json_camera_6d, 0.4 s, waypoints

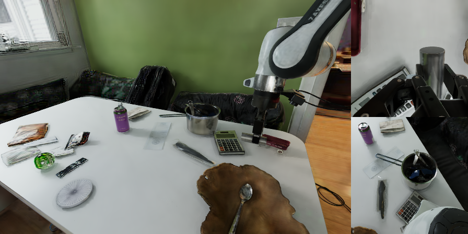R 284 74 603, -5 95 31, -52 24 -82, 33. Camera 441, -4 -90 -43
{"arm": {"position": [0.284, 0.074, 0.603], "rotation": [0.855, 0.200, -0.479, -0.516, 0.239, -0.822], "gripper": 0.033}}

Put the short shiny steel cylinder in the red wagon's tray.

{"arm": {"position": [0.385, 0.034, 0.653], "rotation": [0.780, 0.245, -0.577, -0.626, 0.341, -0.701], "gripper": 0.000}}
